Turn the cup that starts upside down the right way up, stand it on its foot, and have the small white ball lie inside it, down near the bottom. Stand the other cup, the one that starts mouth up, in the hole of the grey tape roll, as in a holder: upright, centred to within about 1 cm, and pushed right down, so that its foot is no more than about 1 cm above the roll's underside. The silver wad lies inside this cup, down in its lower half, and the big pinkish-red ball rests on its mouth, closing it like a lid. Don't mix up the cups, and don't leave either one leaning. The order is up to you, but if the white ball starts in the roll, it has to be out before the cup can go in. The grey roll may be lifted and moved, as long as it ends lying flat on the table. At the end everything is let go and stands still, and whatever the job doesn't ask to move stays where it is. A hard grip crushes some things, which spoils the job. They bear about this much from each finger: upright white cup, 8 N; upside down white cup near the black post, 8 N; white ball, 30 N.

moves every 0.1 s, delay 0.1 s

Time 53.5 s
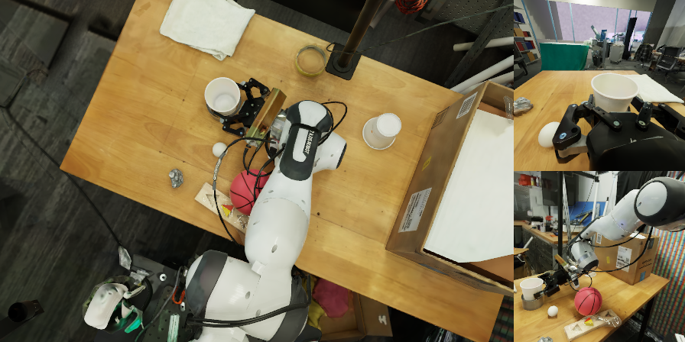C582 R477829339416526548548496588082e497734222

R500503501
R499502501
hold
hold
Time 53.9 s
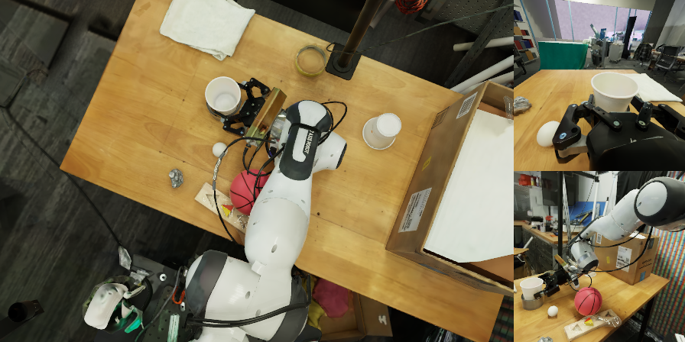C582 R477830339416527548549495587082e497734222

hold
hold
hold
hold
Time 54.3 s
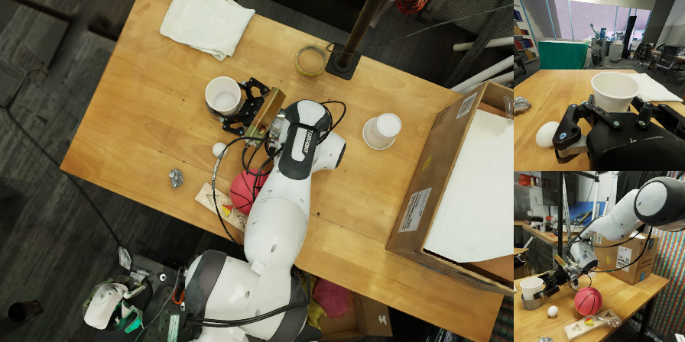C582 R477830340417527548549495587082e497734222

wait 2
R504500496
R508501494
R514501490
R519500486
R528496480
R536493473
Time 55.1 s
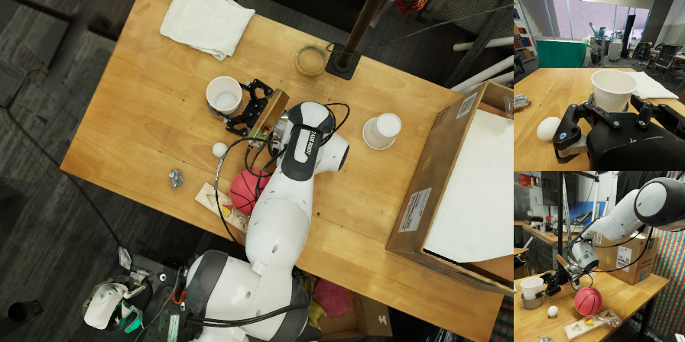C582 R482831339418528550550495586082e498734221

R531491473
R530473473499497498500
R527454474497497495500
R526452477494496487500
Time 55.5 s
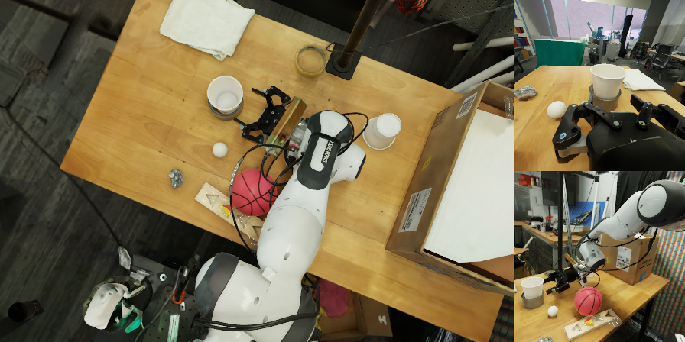C582 R491829335419528551551494586082e500733219

R526456478491496481500
R525470480489497477500
R524484482487498474500
R523494484487499473500
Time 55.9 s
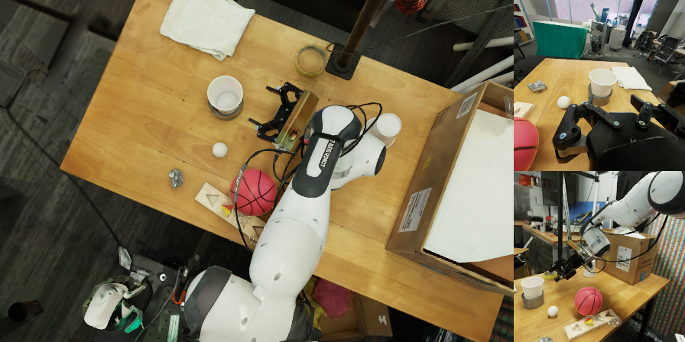C582 R501818332424545546547489588082e496725214

R523499485487499473500
R525500485487500473500
R527499485487500474500
R529497485488500474500
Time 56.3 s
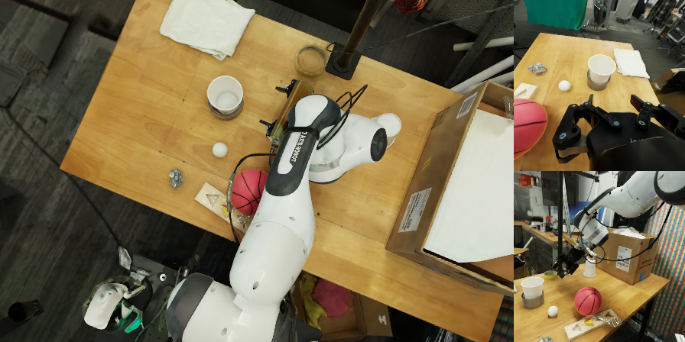C582 R508818330439569539542486590082e490720212

R530496485488500473500
R531495486488500473500
R530495487489500473500
R530495488489500473500
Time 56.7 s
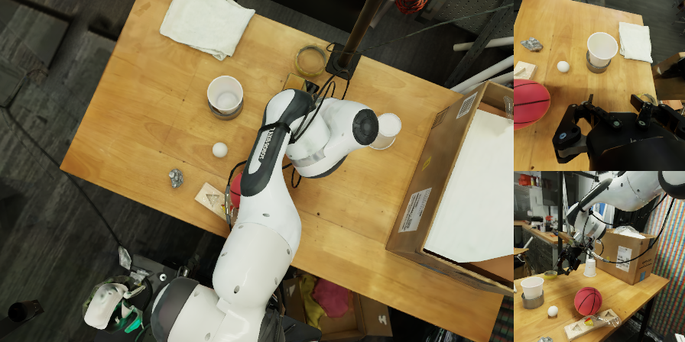C582 R517818328461587531537484592082e485718211

R531495488489501473500
R532495487489501473500
R532495488489501474500
R532494487489501474500
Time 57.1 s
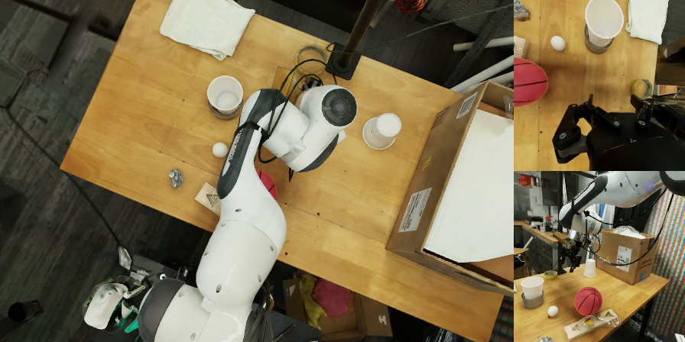C582 R525818327486597521531484594082e480717211

R533494488490501473500
R534494489490500473500
R534495489490500473500
R534497489490501473500
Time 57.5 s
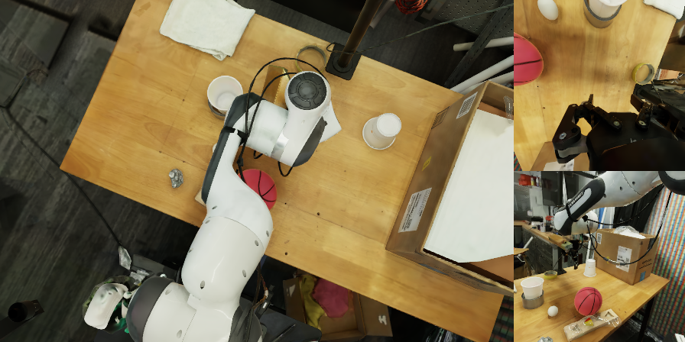C582 R534816325513598512526485595082e476716213

R535499490490501472500
R536499491490501472500
R536499492490500472500
R537498493490500472500
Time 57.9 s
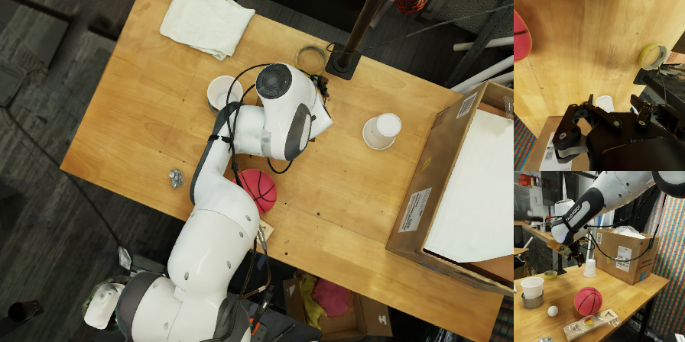C582 R543815322542591502521488597082e471718216

R538496494490500472500
R538495494490500472500
R538494493490501471500
R538493492489501471500
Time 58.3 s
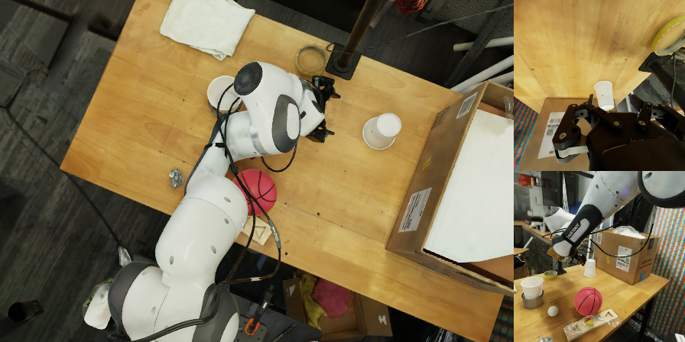C582 R551815322561579497517491598082e467721220

R538492492489501470500
R540493491489502470500
R540493491489502471500
R533493492492502477500
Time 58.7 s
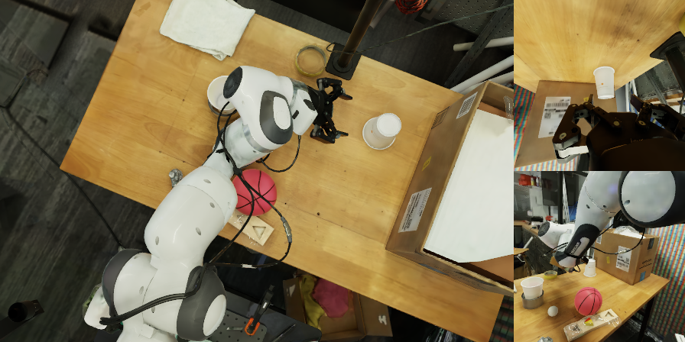C582 R560815320580559492513496599082e462727225

R529495493494502483500
R525495493496503488500
R524495493497503491500
R522495493497503493500
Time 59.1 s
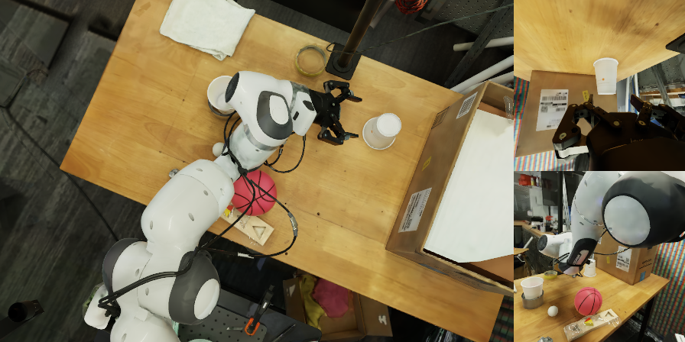C582 R567816320588547489513499599082e460733230

R520496493497502494500
R519497493497502494500
R519498493498502494500
R520499493498502495500
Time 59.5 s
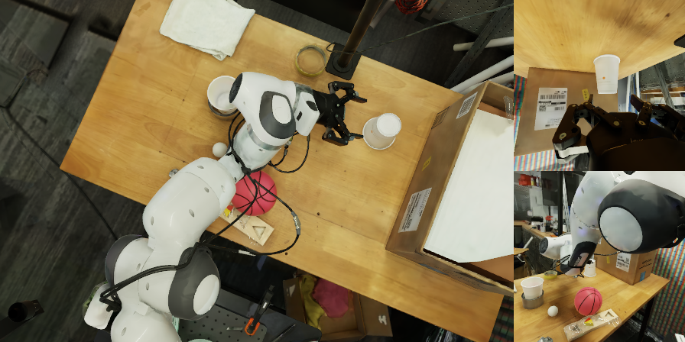C582 R569816319589544488513499599082e460735232

R518499494498502495500
R516497494498501496500
R513496495499501496500
R511495495499501497500
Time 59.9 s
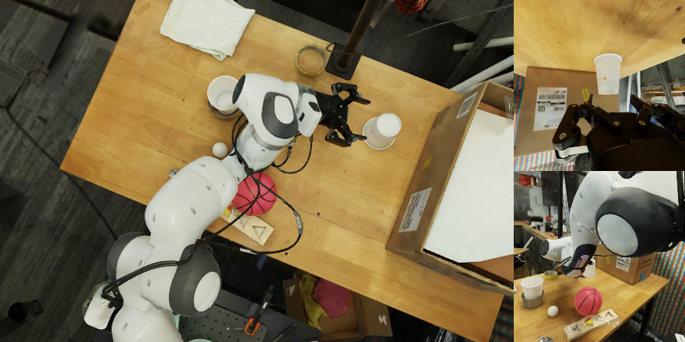C582 R572817319590542488514500599082e460737233

R510495496
R510495496
R509496495
R507498496
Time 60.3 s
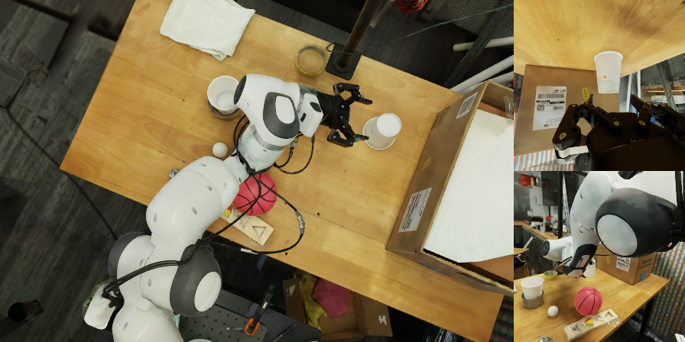C582 R573816318590541487514500599082e461737233

R503499497
hold
R498500500
R497501500
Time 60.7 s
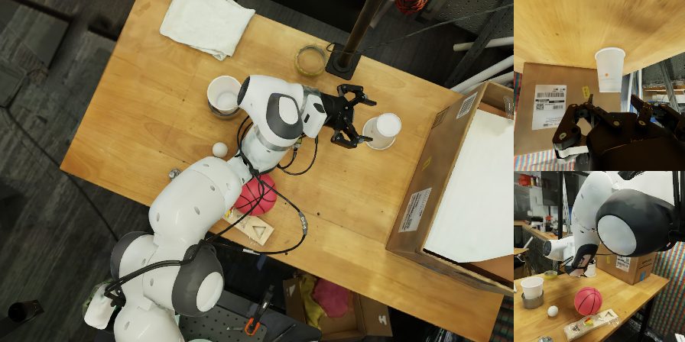C582 R575816318591540487514500599082e461737233

R497501500
R497501500
R498501500
hold
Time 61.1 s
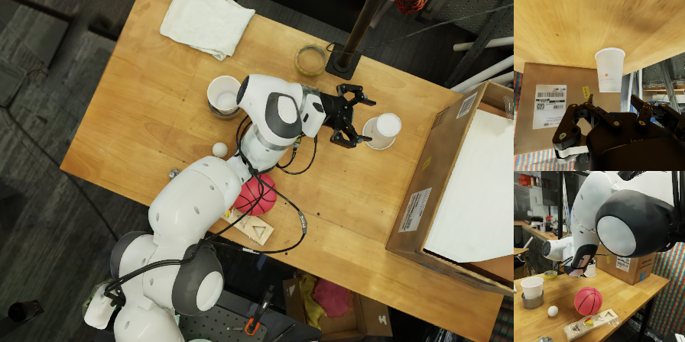C582 R574816318591540486515500599082e462738233

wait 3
R513503498
R527507497
R535512497
R539517499501499501500
R528515504501498502500
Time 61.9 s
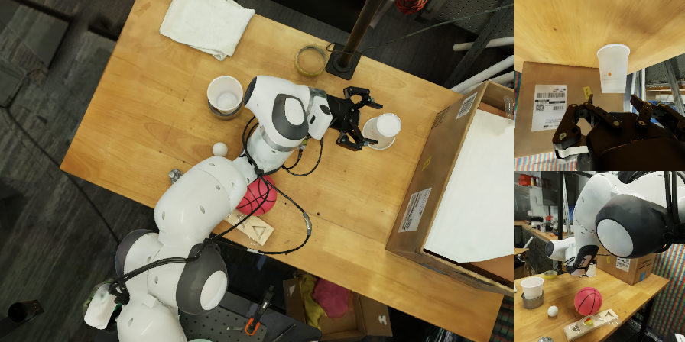C582 R580817315591539484517501599082e463739234

R518516506501497502489
R511516508501497502489
R505519509501497502492
R503521508501497502500
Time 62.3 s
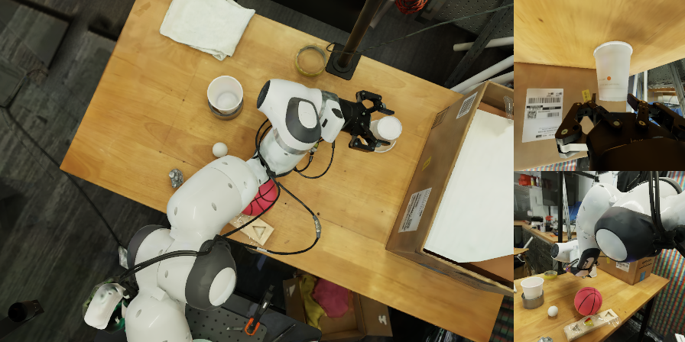C582 R586821315591539484517501599070e467742236

R503518507501497502500
R503517507501498502500
R504515506502498502500
R504514506502498502500
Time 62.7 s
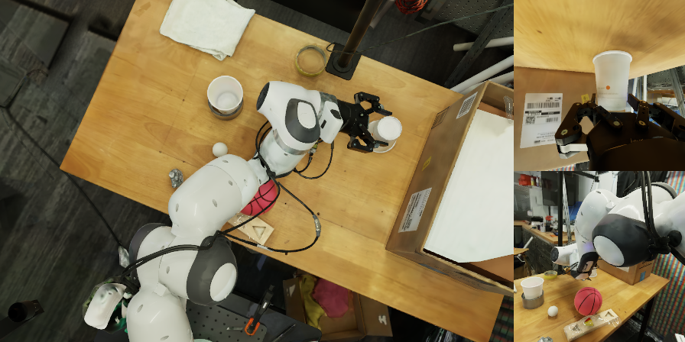C582 R586825315591539484516502599072e467744237

R504513506502498502500
R503513506502498502500
R503514506502498502500
R503514506502498503500
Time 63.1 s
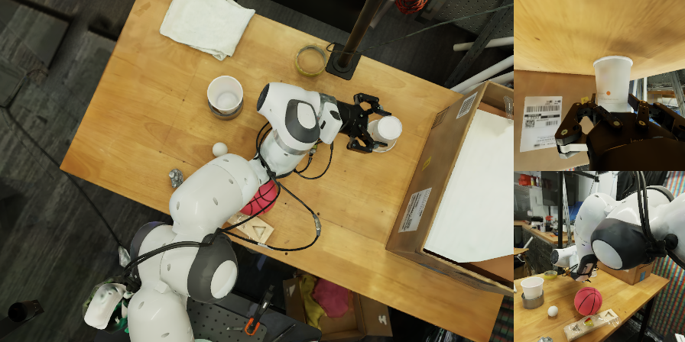C582 R586827315591539484517501599072e467746237

R503512506502498503500
R503512506502498503500
R503511506502498503500
R502511505502498503500
R502511505502498503500
R502511505502498503500
R502511505502498503500
R501511504501498503500
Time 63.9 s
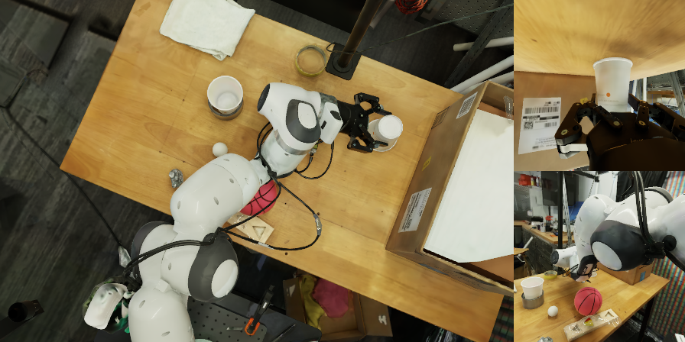C582 R587828316591539485516501599072e468746238

R500510503
R500510503
R500510503
R499509503
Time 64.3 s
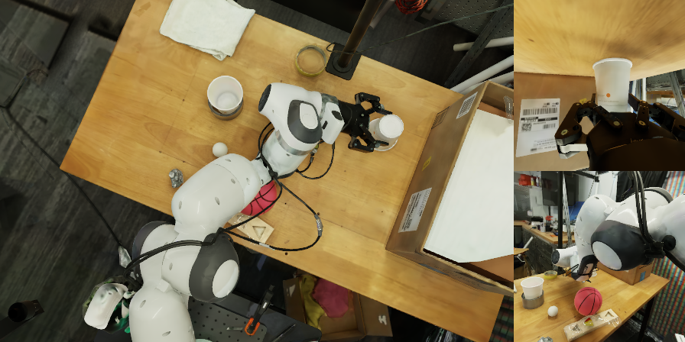C582 R587828316591539485516500599072e468746237

R499509502
R499509502
R499509502
R499509502
R499509502
R499509502
R499509502
R499493502
R499478502
R495471506501498509500
R491465507501498515500
R487471508502498522500
R483479508502498526500
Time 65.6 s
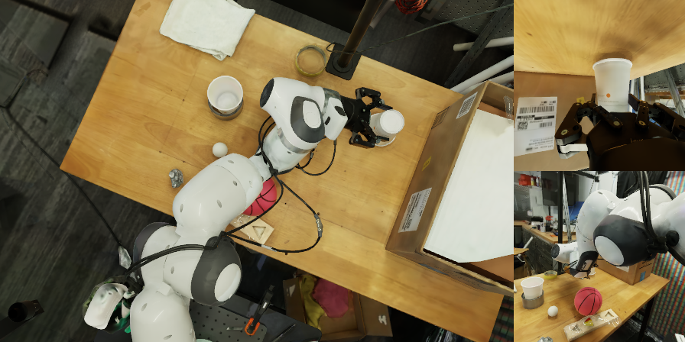C582 R585824319587549488515499599072e471743235

R481487508502497529500
R480493508501497529500
R480496508501496529500
R479497508500497528500
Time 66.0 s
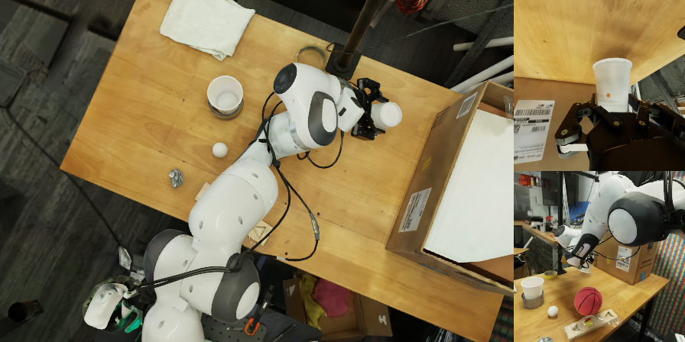C582 R582823323572569492513498599072e477737231

R483496502499498520500
R483495501498498518500
R482497501497498517500
R481498500497498518500
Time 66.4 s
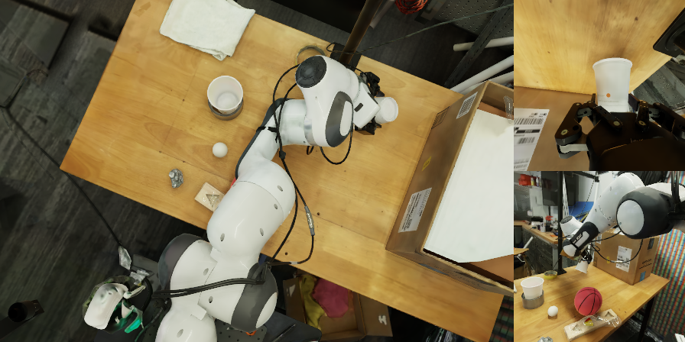C582 R578824327554584496512497599072e485736229

R485496499497498513500
R488496498497498512500
R487497498497498512500
R486499499497498513500
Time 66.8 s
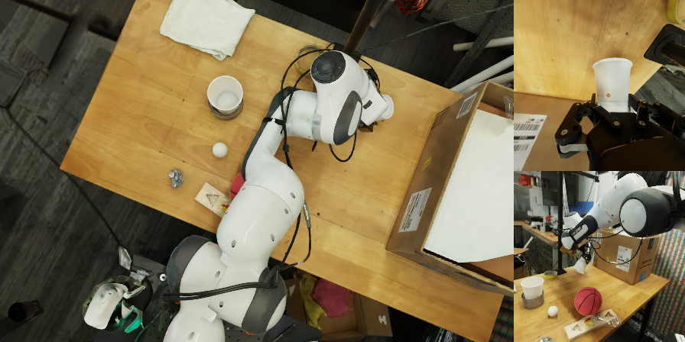C582 R575823328544590498511497599072e488736228

R486499500497498514500
R489500500496498511500
R491501499496498507500
R493501498496498504500
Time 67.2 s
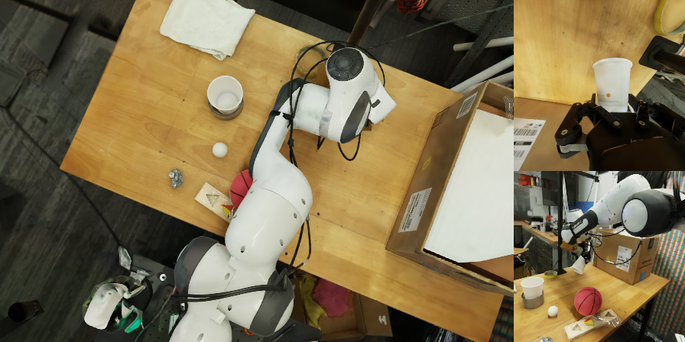C582 R573823329533594499511497599072e491737227

R493502497496498502500
R492501496496498502500
R493500495496498502500
R494499496496499501500
